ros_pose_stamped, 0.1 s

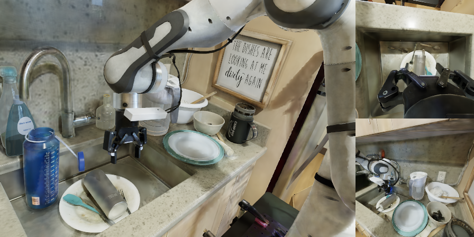R 518 159 221, -29 13 -95, 0 99 14, 88. Camera 40 518 661, 58 -70 -41, -71 -69 17
pose: {position: {x: 0.5178, y: 0.1585, z: 0.2207}, orientation: {x: 0.013, y: -0.987, z: -0.069, w: 0.148}}
gripper: {position: 0.0876}

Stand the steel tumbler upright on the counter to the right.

pose: {position: {x: 0.5543, y: 0.1766, z: 0.1512}, orientation: {x: -0.010, y: -0.983, z: -0.073, w: 0.167}}
